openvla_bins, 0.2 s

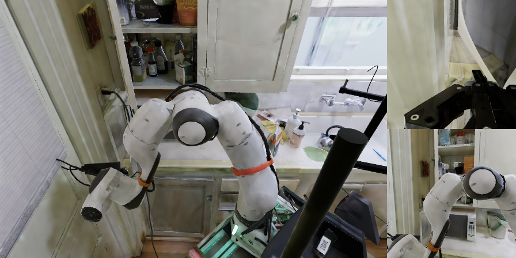R -357 184 1057, -7 -28 96, 100 -5 6, 0. Camera 940, 0 -78 -62

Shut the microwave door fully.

133 126 130 128 129 129 1
